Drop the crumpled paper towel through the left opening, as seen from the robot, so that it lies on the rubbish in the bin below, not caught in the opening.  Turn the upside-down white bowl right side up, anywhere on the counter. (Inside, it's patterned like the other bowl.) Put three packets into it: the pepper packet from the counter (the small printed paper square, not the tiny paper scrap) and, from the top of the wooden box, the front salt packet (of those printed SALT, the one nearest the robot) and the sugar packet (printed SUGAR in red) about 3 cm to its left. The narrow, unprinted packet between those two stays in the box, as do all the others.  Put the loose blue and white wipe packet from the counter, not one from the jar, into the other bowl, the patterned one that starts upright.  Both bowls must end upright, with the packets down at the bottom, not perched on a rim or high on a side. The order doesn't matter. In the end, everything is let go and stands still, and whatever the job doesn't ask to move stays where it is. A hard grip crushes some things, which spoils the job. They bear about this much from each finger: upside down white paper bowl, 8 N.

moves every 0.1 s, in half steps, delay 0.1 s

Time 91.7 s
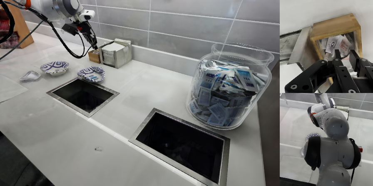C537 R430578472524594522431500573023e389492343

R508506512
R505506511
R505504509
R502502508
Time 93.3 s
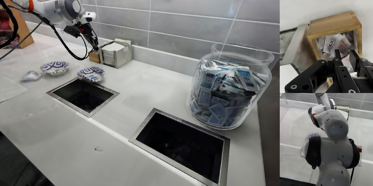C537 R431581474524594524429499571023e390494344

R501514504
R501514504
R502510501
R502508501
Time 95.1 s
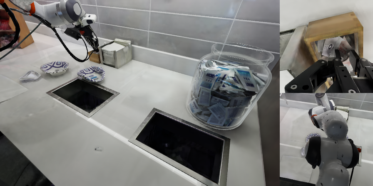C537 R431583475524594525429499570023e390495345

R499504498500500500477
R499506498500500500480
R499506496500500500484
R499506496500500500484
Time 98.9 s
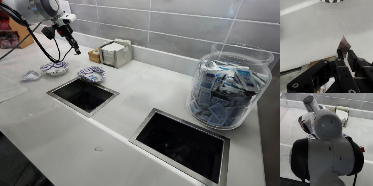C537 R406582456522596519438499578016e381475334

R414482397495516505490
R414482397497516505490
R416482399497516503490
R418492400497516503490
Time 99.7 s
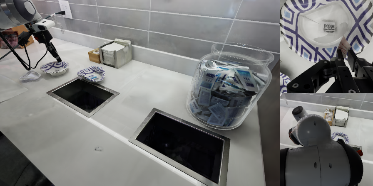C537 R385587438520597513446500584016e371465327

R485514463500508500490
R494508471500508500490
R496506478
R497506482
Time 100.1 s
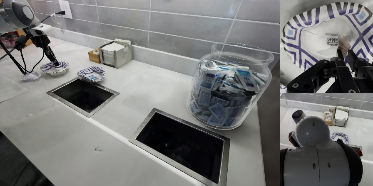C537 R382591434518598512449499586016e371465326

R498506486
R499508488
R499510488
R501508487
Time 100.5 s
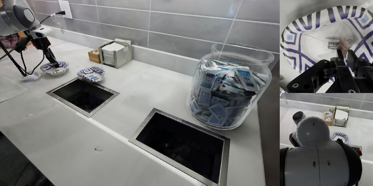C537 R382594433518598511449499586016e371466327

R501502487
R501496489
R499490490499502498516
R499488490499502498516
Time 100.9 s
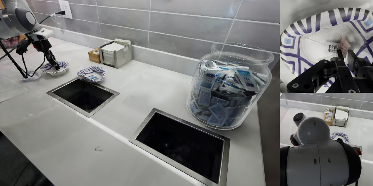C537 R382596433518598511449499586016e372467328

R499486490501502498516
R499486490501502498509
R499486490
R501486489
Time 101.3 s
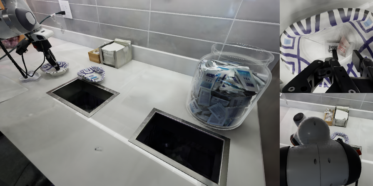C537 R382596433518598511450499586032e372467328

R501488489
R502490491
R502492493
R501496496
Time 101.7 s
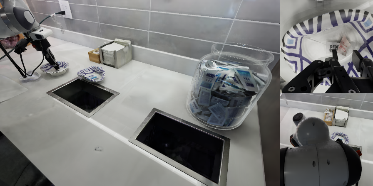C537 R382595432519598512450499587032e371466327

hold
hold
R501504502
R501504504
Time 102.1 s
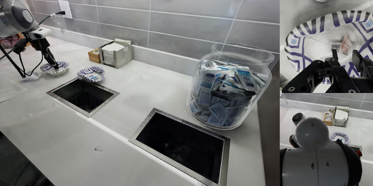C537 R382594432519597512450499587032e370465326

R501504504
R499502504
R499502502
R499504502
R499504502
R499504502
R499504502
R501504502
R501504502
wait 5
R501498504
R501466504
R501434504
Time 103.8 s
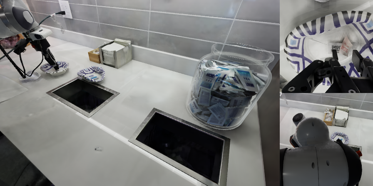C537 R382594432519597512450499587032e371465327

R523422516499502502490
R541418520495502504490
R557424526493500506491
R567444531492500508500
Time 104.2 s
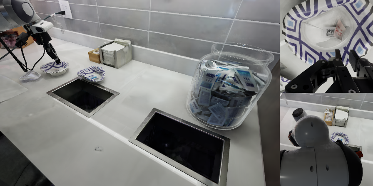C537 R386586437520597514451498587021e370464325

R570464537492500508500
R570480543492500510500
R549496536492500510500
R550500540493500512500
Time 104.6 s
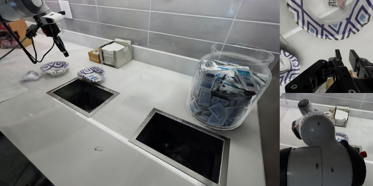C537 R398579442520597513452499587021e373466326

R554498545493500512500
R564492551494498514500
R551492542495498512500
R554492545495498514500
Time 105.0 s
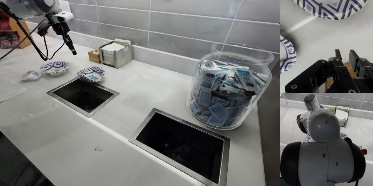C537 R407578448518598512452499588021e378471331

R556494547495500514500
R564490553494500514500
R550492544495500514500
R550496546495498514500
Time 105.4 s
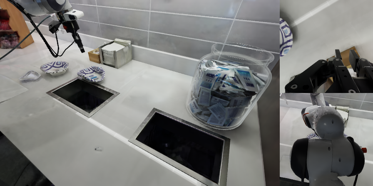C537 R418577455517598511453499588021e382477336

R546500547495498514500
R546500545495498514500
R541498543497498513500
R532498539497498513500
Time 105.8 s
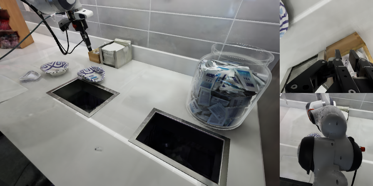C537 R427577460515598510453499588021e386485340

R520502534497498511500
R512504528497498511500
R506506523497498511500
R503506520499496511500
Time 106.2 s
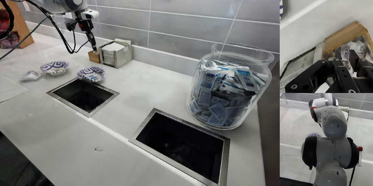C537 R432578464514599509454498589021e388492344

R504504515499496511500
R504502513499496511500
R503502512497498511500
R498498509499498511500
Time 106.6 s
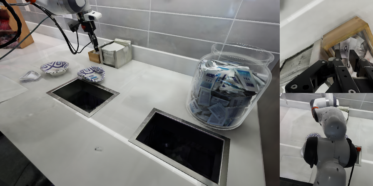C537 R434579466513599509453498588021e388496347

R494496508498498509500
R491494505498498509500
R490492501498496509500
R489492499498496509500
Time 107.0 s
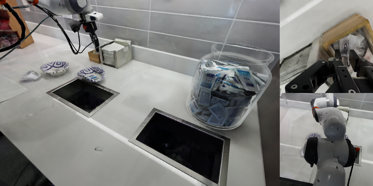C537 R435580467513599509454498589021e388499348

R489492499498496509500
R491494498498498507500
R496496499
hold
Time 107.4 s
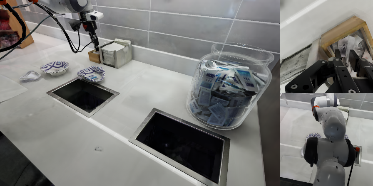C537 R434579467510599509453497588021e388499348

hold
hold
hold
hold
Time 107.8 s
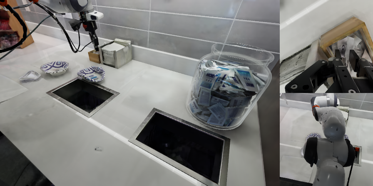C537 R434579467509599508452497588021e388500348

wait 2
R499508498
R499514498500502500500
R499518498
R499522498
R500522500502504499500
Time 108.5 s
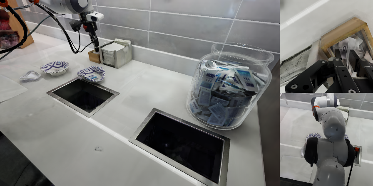C537 R434581467509599508453497588021e388501349

R498516501
R499516502
R499520502
R501520502
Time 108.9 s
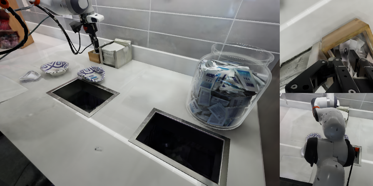C537 R434582467509599507453498588021e388501349

R501518502
R502512501
R502510501
R502510499
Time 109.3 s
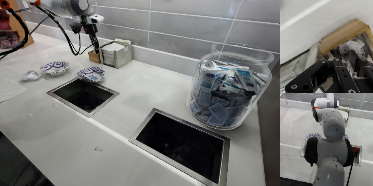C537 R434583467509599508453497588021e388502349

R501510496
R501510496
R500506494
R500506494
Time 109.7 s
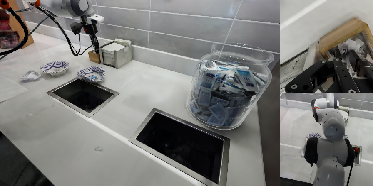C537 R434583468509599509454496589022e388501349

R500508492
R500508492
R500508492
R500510492
